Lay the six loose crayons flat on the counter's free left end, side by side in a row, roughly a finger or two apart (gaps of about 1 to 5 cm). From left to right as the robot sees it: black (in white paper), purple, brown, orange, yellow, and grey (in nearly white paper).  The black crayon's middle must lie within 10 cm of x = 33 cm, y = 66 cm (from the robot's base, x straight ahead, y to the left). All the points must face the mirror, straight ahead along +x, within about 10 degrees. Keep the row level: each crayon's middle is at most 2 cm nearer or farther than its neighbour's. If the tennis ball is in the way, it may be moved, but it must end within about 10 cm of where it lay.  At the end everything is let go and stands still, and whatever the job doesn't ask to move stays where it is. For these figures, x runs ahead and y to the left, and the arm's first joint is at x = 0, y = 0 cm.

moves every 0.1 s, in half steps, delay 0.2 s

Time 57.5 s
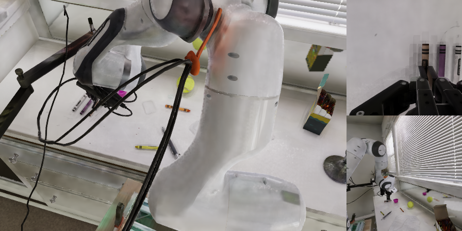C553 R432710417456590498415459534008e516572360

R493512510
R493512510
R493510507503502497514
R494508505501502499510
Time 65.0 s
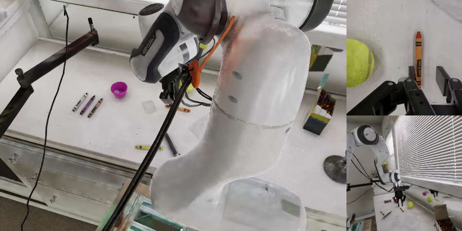C553 R501706418517598494473499404033e525559345

R501536510
R498526513
R498518515
R498514515
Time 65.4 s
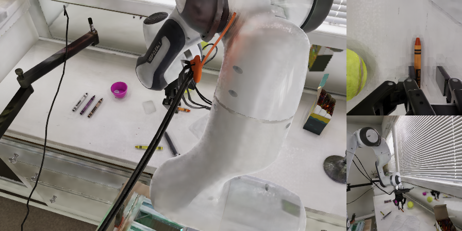C553 R502711417516598494474498404033e526561348

R499512517
R501514516
R499512514504500499467
R500510511503500500467
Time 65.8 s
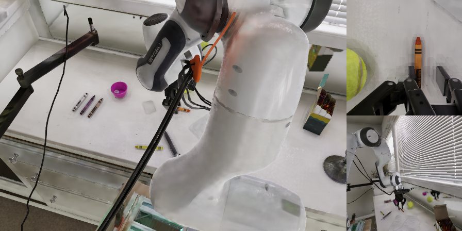C553 R502712417517598495473499404033e526562348

R500508508501500501471
R500504506500500500481
R498486504500500500491
R497470503500500500492
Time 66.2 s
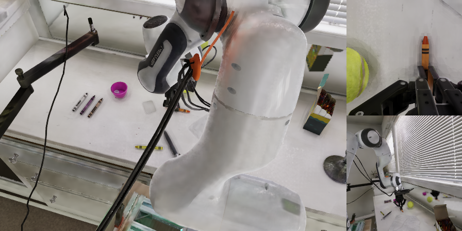C553 R502713419517599496473501404009e526563350

R496450501500500500492
R493430498499500499493
R498436491
R503448486
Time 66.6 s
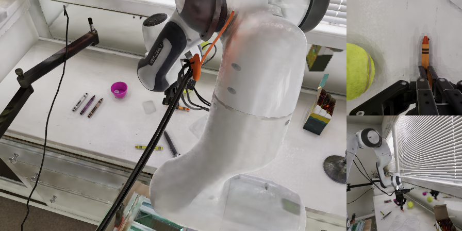C553 R501711420516599497473502404008e526562349

R508464482
R511478479494498500493
R509482478493498501493
R509484481
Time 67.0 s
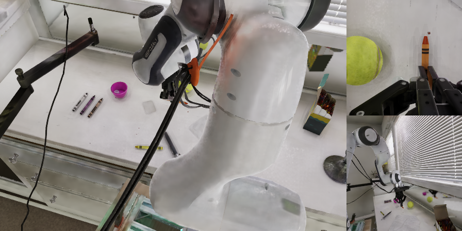C553 R500706422517599499472503404008e525560346

R508488485
R503492489
R502496493
hold
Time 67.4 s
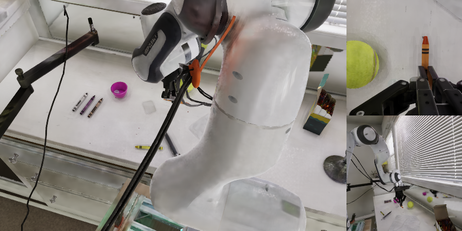C553 R501704420516599496473501404008e525559344

hold
hold
R498502504
R498502504
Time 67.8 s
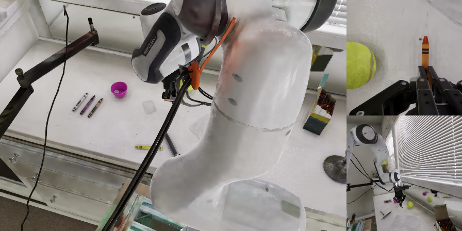C553 R501704419517599496473501404008e525558343

R498502504
R498502504
R498502504
R498502504
R498502504
R473498500501484504493
R449496498504468507493
R427494494507454510493
R417492489508448512493
R420494484509446510493
R424492483511446509493
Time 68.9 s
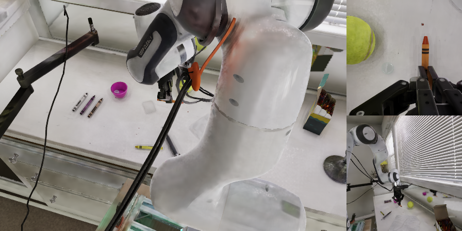C553 R494703419513599499488501401008e524558343

R427494480514444506493
R429496478514444506493
R428498474515442505493
R428502471517442504493
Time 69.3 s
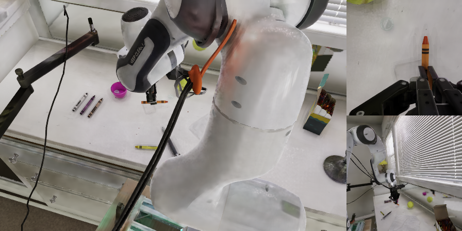C553 R481703417507600505514504401008e523557342

R426504470517442504493
R423506470515444505493
R421504472515444508493
R419504477517444509493
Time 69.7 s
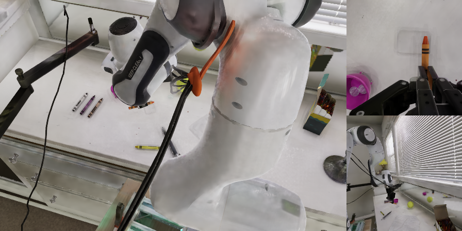C553 R470703413502599513541511410008e521557342

R416502485516444512493
R415504491516444512493
R415506499516446512493
R413506506518446511493
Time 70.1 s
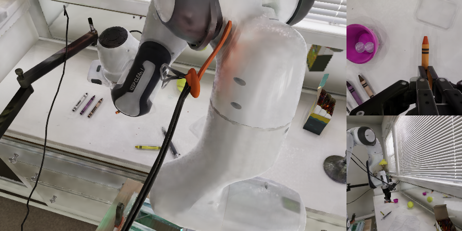C553 R459702411493598521563520425008e519558343

R414518516518446511493
R420526522518450511493
R434530520514462509493
R447538519508474509493
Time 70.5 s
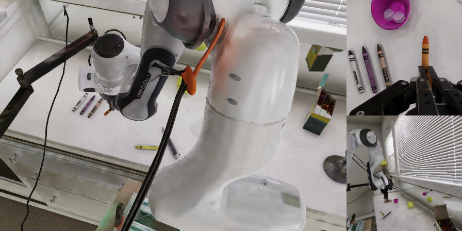C553 R448702411483595527580529447008e517559345

R454540515504482507493
R458540514503488506493
R466534510503492506493
R469530507501494507493
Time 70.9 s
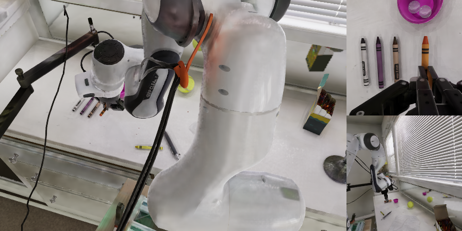C553 R443705414478593529586532461008e515564351

R471528504500496506493
R474528505498498507493
R477526502
R477526502
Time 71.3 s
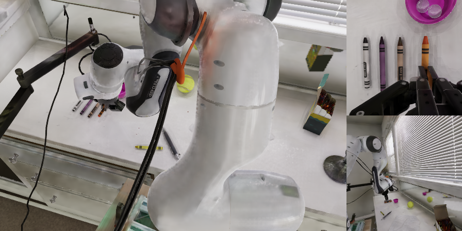C553 R441708415477593530587533464008e513567354

R479526500
R480522499
R482520498
R483516496
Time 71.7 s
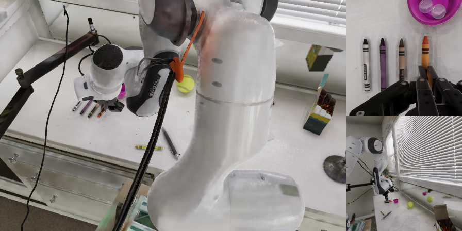C553 R440710416477593530587534464008e513568356

R485514495
R485512495
R485512495
R487512495498500504514
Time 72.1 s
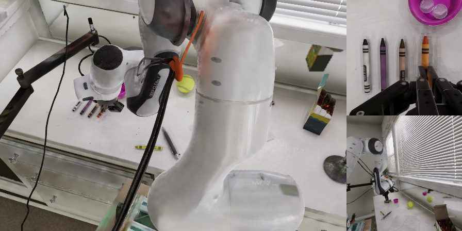C553 R440711417476593530587534464008e512569357

R490508498499500501510
R494504500499500501509
hold
hold
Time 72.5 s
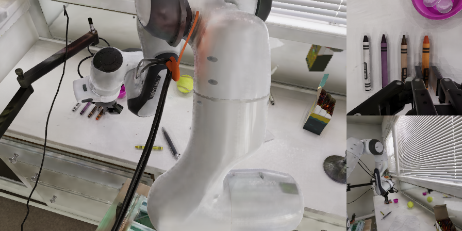C553 R438712416475592529587535464017e511570358

hold
hold
hold
hold
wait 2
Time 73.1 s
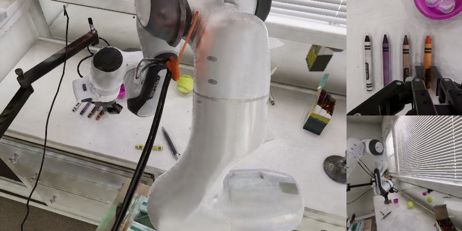C553 R437712416474592529586535464017e511571358

hold
R503500497
R503500497
R503500497
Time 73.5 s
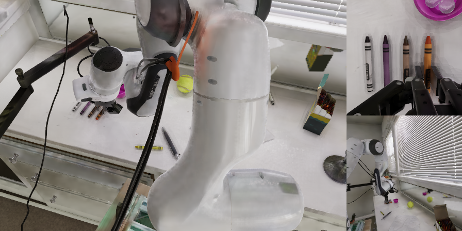C553 R437712416474592529586535464017e511571358

R503500497
R503500497
R503500497
hold
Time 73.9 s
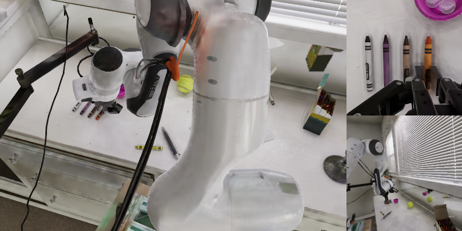C553 R437712416474592529587535464017e511570358

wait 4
R510484491
R518468484
R532454470500514497500
R543440461500526494500
R553440454502540490516
R560444450503552486516
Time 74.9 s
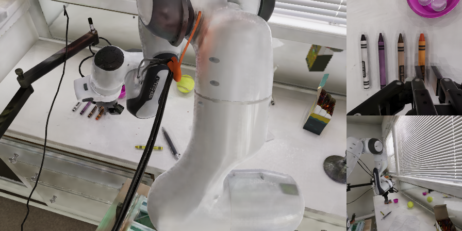C553 R440711414475593528586534461017e512568355

R566452448506558486512
R567460446509560486500
R566466448503558489500
R563470450498558491500
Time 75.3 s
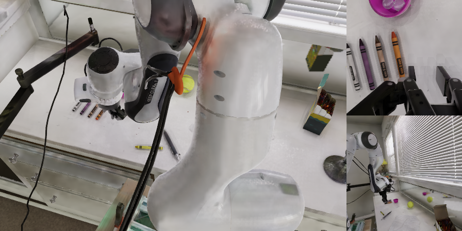C553 R448706407486594530576530442033e512560346

R562474452490556495500
R562478452486556497500
R563480453485554495500
R567482455485552495500
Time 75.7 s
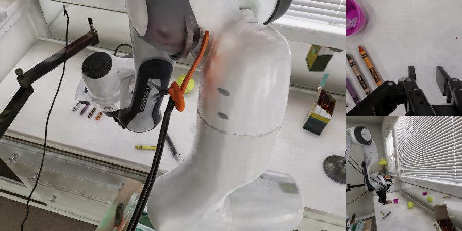C553 R456705399498596527557524421033e511555337

R566484456485550492500
R564484455486550491500
R560484459488546490500
R551482464491540490500
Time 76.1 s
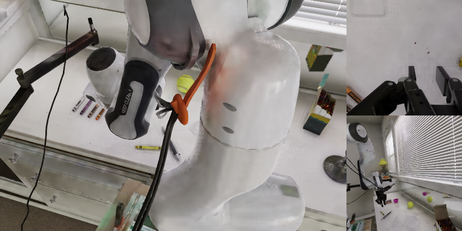C553 R465705391505599515533513406033e512552331

R545482472493534490500
R530482486498522491500
R526482490499518493500
R520484492499516493500
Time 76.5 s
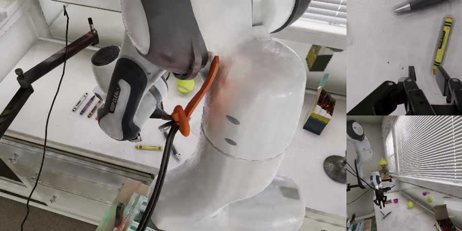C553 R472705384511599506513505401033e512550326

R520484492499516493500
R519484494499516493500
R517484495500516492500
R516484494500516492500
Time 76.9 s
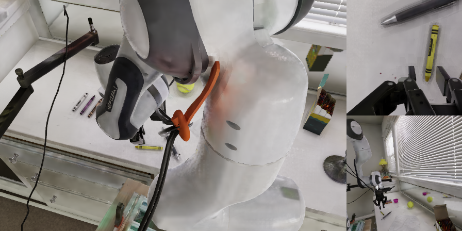C553 R475705382513599502505501400033e512550324

R514484495502516493500
R510484499503512494500
R506484503503508494500
R503482506503506494500
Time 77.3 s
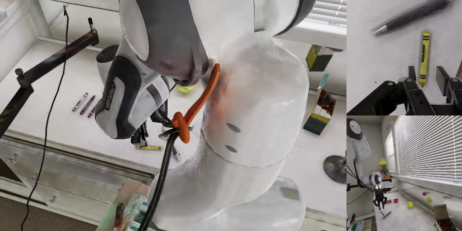C553 R478705380515599499499499400033e512549323

R501482507504506496500
R500482508504504496500
R500484508504504496500
R500486508504504496500
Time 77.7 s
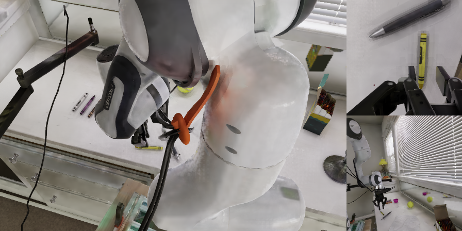C553 R478705379515599498497499400033e512549323

R500490508
R500494506
R500498506
hold
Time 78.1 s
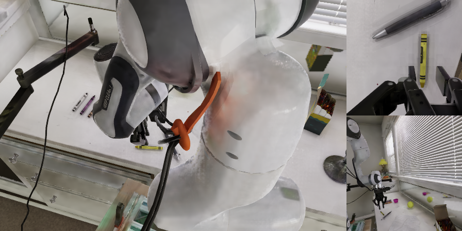C553 R478703380517599500495501400033e511549321

hold
hold
hold
R499502501
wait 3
R497504500
R506522492
R513540485500504500500
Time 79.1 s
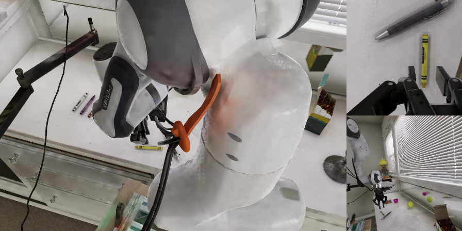C553 R478702381517599500495501400033e511548320

R513554485
R512562486
R505556490498502507500
R499546493497502508500
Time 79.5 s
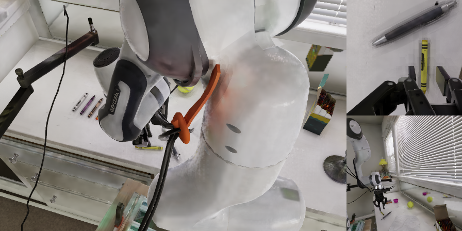C553 R481706380520598501495502400033e512550324

R493530498498502507500
R490518501500502506500
R489510502500502506500
R490508501
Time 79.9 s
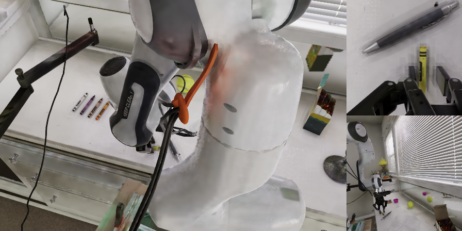C553 R482712378519598499494500400033e513552331

R492506500
R493506498
R493506498501500504467
R494504497501500504467
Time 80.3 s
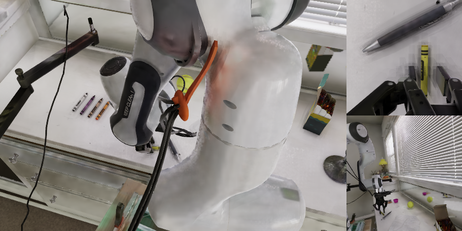C553 R482712379519598499494500400033e514552332

R496504496501498501471
R499502496500498500481
R499486496500500500490
R499470496500500500492
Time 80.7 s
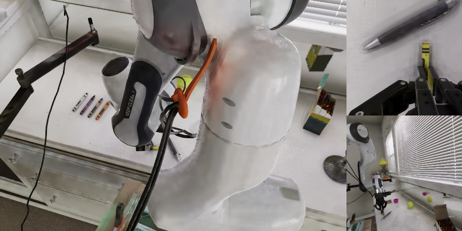C553 R481713379517599500494501400009e514553333

R496448496500500500492
R497428497501498499492
R507436496
R520450495502496493492
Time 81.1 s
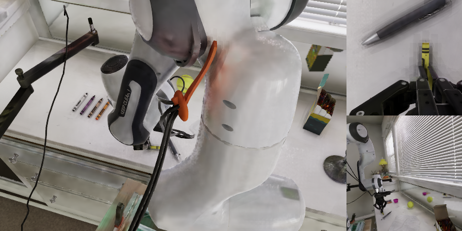C553 R478711379515599498492500400008e513552331

R526470490502496493492
R525482488497496494492
R522488488497498494492
R519488491
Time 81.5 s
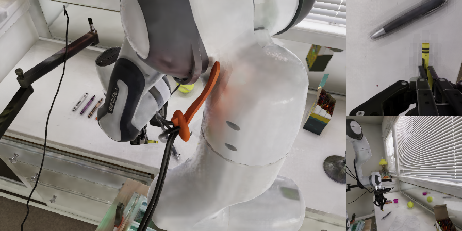C553 R478706380515599501493502400008e512549324

R514488495
R511490498
R507494499
R503498500
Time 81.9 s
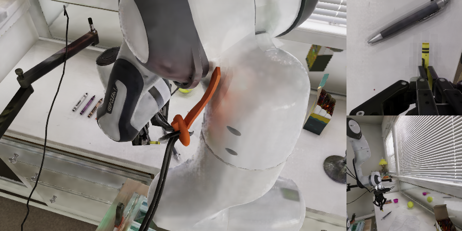C553 R479705379517599500493501400008e512549322

hold
hold
hold
hold
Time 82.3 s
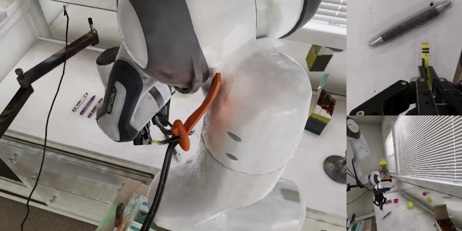C553 R480704379518598500494501400008e512548320

R499502501507546502492
R499502501517592501492
R499502501524628500492
R499502501527648500492
R499502501528658498492
R499502501528664498492
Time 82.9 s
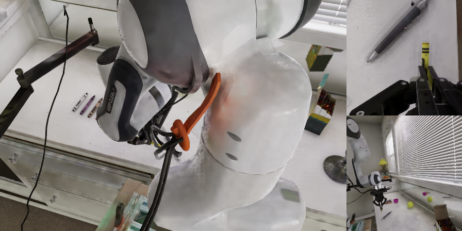C553 R480704379517598500455508411008e512548320

R482500522520630507492
R464498541512598516492
R445496561506570524492
R434498574504554529493
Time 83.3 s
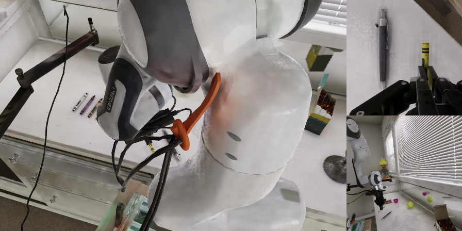C553 R480704379516599499409515462008e512548321

R429504579501546531492
R429510579499542534492
R430514580496542534492
R428516582494540535492
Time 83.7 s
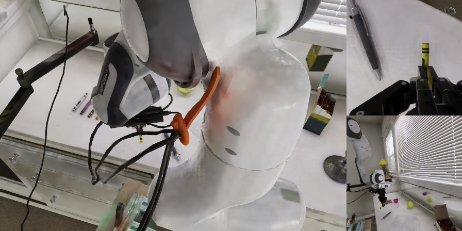C553 R473701388503600500401503489008e512549323

R426516582491538535493
R423518582491536535492
R421524580489536535492
R420528576489534535492
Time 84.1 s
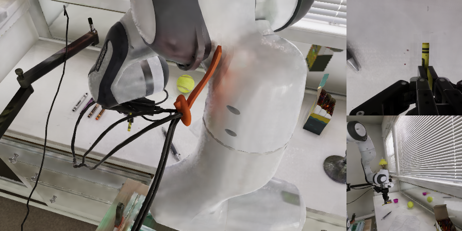C553 R464700398488599499401488510008e514552331

R438528557490524528493
R443536550490522525492
R447538543491522522492
R449538539492520521492
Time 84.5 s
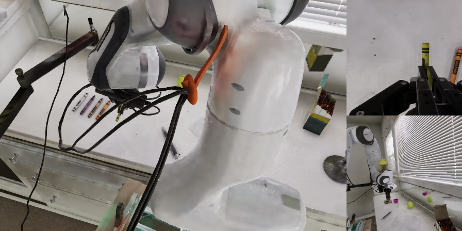C553 R456701407474597498406475525008e517556341

R453540532494516517492
R459540527495512513492
R465538521497508508492
R472532517497506506492
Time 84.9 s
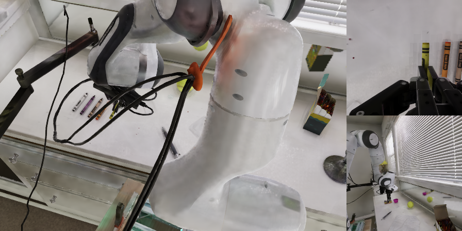C553 R451705411466594497411469533008e519561348

R474532513498506504492
R475532512497504503492
R477532510
R477534510
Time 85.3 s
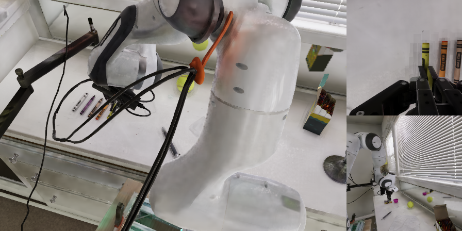C553 R448707412464593497412467534008e520564351

R481536512
R485532511
R488530511
R491526511
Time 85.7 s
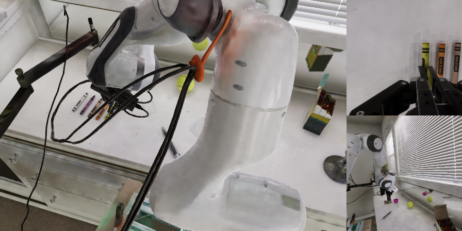C553 R446709412463593496412466534008e520565353

R494524511
R494522511
R494522511
R494520508501504499514
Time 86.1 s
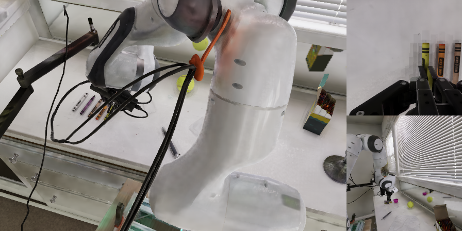C553 R446709412463593496412466534008e519566354

R494516505500504500510
R497508503500502500509
hold
R500500500
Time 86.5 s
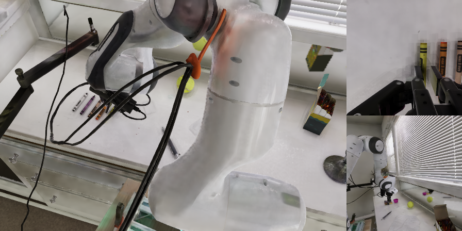C553 R445712413463593497413466536017e518568356

hold
hold
hold
hold
hold
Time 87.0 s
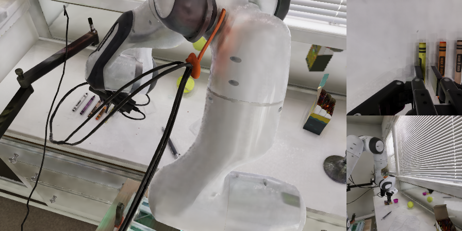C553 R445712413463593497413466536017e518568356

R511484498
R523468498
R545452499503500497500
R569438499506500495500
R592436491506498492516
R607442481508496488516
R613456475506496486512
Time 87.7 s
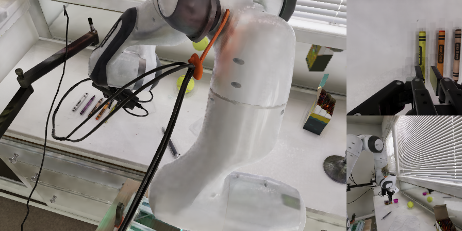C553 R449709417463593500414466537019e520566354

R615466471508496485500
R613476472508496485500
R616480475509496486500
R617484480511498485500
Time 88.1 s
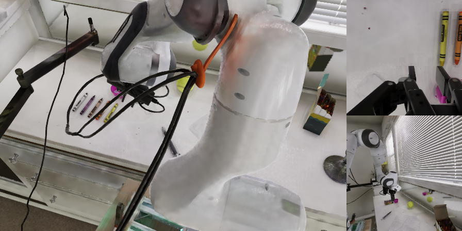C553 R463704418468595505412469536033e523560347

R620488483511498485500
R618490484511498485500
R617490485513496485500
R617488485513496485500
